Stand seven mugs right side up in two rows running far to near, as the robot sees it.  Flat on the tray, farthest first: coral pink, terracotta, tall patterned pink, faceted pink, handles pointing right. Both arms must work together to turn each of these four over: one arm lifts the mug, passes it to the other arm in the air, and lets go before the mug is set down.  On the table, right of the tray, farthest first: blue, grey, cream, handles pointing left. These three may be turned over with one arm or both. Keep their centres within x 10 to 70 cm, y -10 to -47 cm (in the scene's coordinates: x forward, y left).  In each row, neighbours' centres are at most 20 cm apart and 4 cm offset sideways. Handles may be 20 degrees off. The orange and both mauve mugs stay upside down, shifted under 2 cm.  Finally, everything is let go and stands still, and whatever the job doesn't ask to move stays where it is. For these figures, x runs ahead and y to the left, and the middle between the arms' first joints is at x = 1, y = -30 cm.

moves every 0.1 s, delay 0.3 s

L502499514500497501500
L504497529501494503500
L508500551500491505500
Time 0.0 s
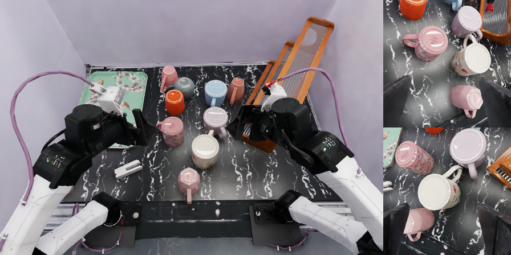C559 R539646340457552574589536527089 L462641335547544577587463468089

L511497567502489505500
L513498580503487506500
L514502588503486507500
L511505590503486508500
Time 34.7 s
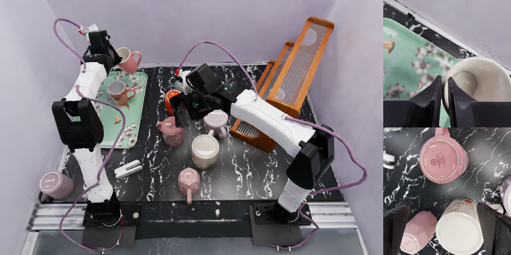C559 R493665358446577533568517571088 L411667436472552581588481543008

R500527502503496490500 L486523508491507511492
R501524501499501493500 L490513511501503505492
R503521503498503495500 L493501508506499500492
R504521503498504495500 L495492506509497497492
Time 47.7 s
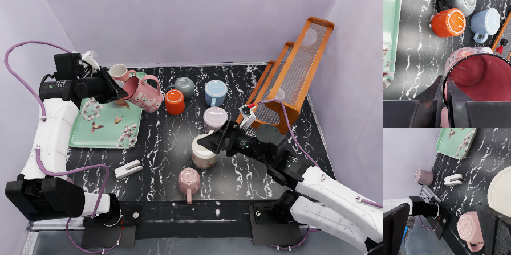C559 R510658330424532557555578529088 L435647373529567568586450512005

R510535491512509447500 L427525536499511537495
R507529490517505449500 L431531544503508533495
R503524489519502455500 L451542540507503521495
R501519489520499460500 L469548537511499512495
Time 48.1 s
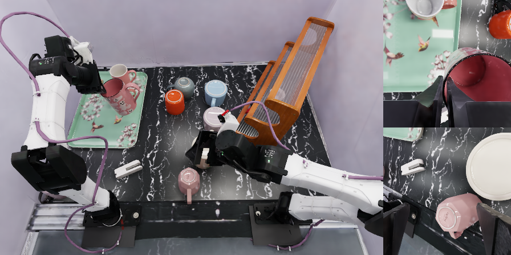C559 R505668324449561561585547524088 L414653381509579560599488502005

R503514491517499469500 L488548521509497502495
R503510493514498476500 L498540511506496497495
R505506496508499484500 L500520505504495496495
R505503498504499490500 L501509501503496496495
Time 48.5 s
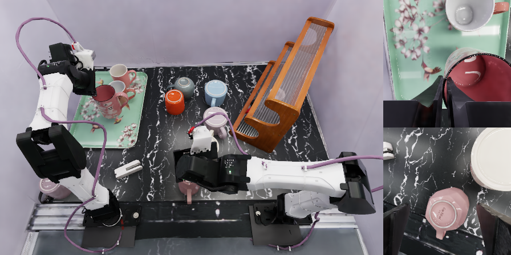C559 R498673318466565568593516532088 L403668388500580559600502497005

R508502501503500492500 L501501501503496496495
R511502502503501492500 L501500501503496497495
R511502502503501492500 L501499501503496497495
R511502503503501492500 L501498502503496497495
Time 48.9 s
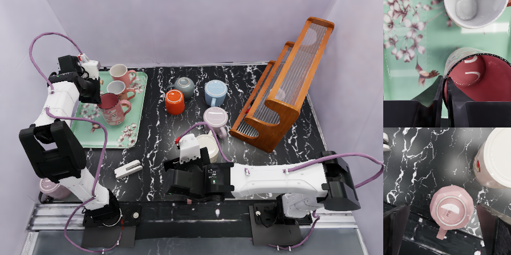C559 R494675315469564570593507536088 L404678387500581558600502498005

R511502503503501492500 L501498502503496497495
R512502503503501492500 L500498502503497497495
R511502503503501492500 L500498501503497498495
R511503502502501493500 L500496501503498498495
R508502502501500495500 L501495502503499499495
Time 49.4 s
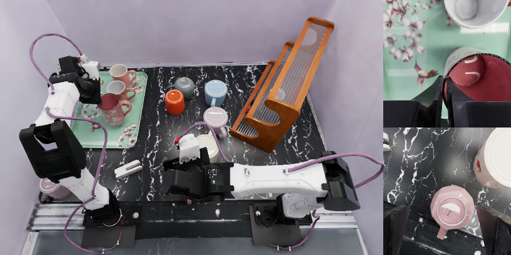C559 R494675315469564570593506536088 L404678387500582558600500500005

R506501501 L501493501
R503500501 L500493501
L500494500
L500494499
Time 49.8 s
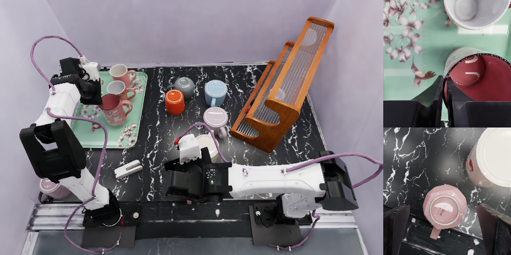C559 R497675315473565571594500535088 L404679388500581559600499502005

L500497499
hold
hold
hold
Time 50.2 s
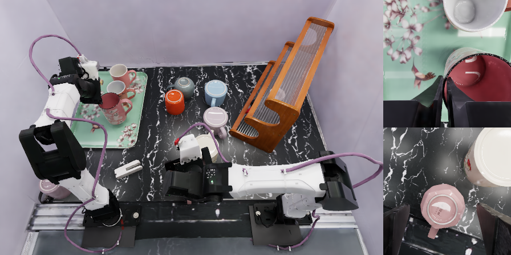C559 R497675315474565571594499535088 L404677388500580560600499501005

hold
R492509499500501504500
R485518499500501508500
R485532499500502507500
R490545500500502505500
R494543500500502502500 L498507507502500502495
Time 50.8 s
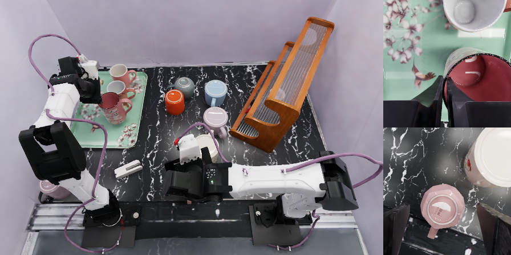C559 R496675315473565571593500536088 L404677388500580560600499501005

R497536499500501502500 L496513515505500503495
R497526499 L496519517505500503495
R498524500500501502500 L496522517505500503495
R502522500500501500500 L497521510501500502495
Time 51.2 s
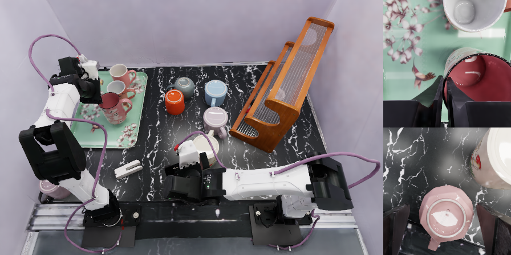C559 R495686316472564571593500536088 L404678388500579561600499501005

R505521500500502497500 L499523503497500501495
R506517499500502497500 L499519501496500500495
R505514499 L499517501496500500495
R504511499500501499460 L499516502497500501535
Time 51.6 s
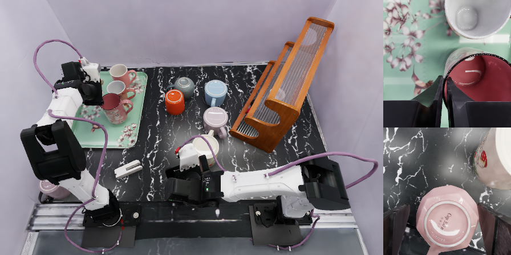C559 R495691316472564571593501536088 L404682390499577564600500502005

R504510499500501499460 L499515502497500501535
R504510499500501499460 L499515502497500501529
R504510499499501499460 L500517498495500500500
R503507500499501500460 L502508490490500499500
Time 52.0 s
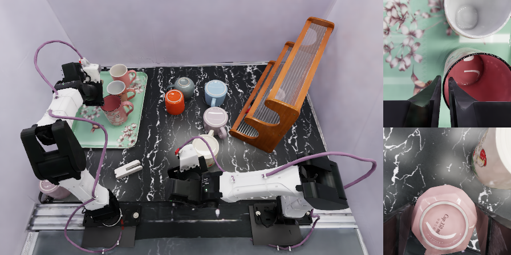C559 R495692316472564572593500536076 L404681391499576565600500501037

R501504500499501501460 L504498483487500498500
R507491500499501497490 L507468486493498494500
R513478500499501494490 L509438494503496490500
R511457499495502497490 L514412496521492478500
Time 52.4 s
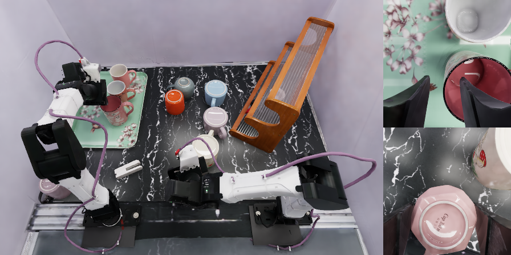C559 R495691316472562573594500535076 L404683390500579562600499501039

R507438498490503501490 L517395492535489467500
R481416505479507522490 L519401477540488459500
R461403514470512541490 L521414470541489456500
R452407524464513552490 L527444462534496455500
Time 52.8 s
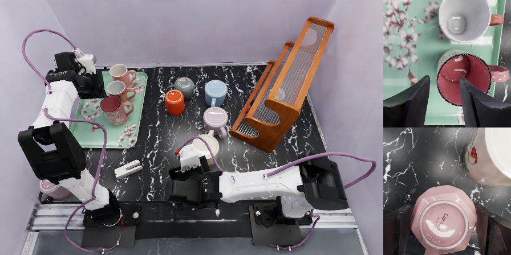C559 R498689315477566572594494535076 L406669390505573568599489504039

R448417524462511556490 L530463459529502454500
R449428521462505555490 L535472449525508457500
R445428519464502556490 L538472440523513459500
R443422521466498558490 L548471428522519467500
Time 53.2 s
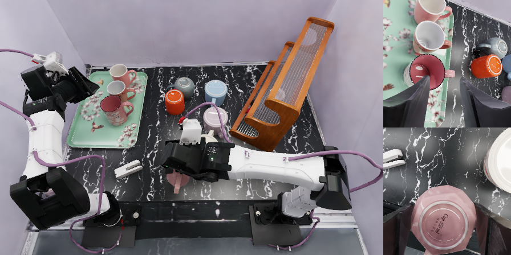C559 R490669323466573559594529518076 L410648378516539591586449507039

R442417524469495559490 L555472420520524474500
R447417526471490558490 L560478418516527486500
R453416526474486557490 L562484418512528496500
R463416524477481555490 L553487439511520505500
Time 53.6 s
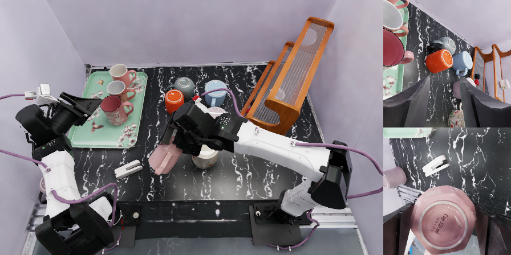C559 R481661334441572537572567485076 L422645356533506594557419485039

R471416522481477553490 L542491459510510509500
R483422520486475548490 L524502497504497507500
R492428518490475543490 L508513528498487504500
R498434515496478535490 L502513537496487499500
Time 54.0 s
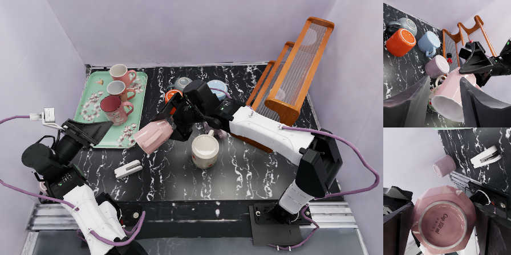C559 R472656347417553518543581461076 L439638335552491585556429458039

R502437512501482528490 L498505535497487498500
R502444507506488520490 L496499522499491499500
R501452504509493514490 L500494510500496499500
R500456498510494511490 L500493504
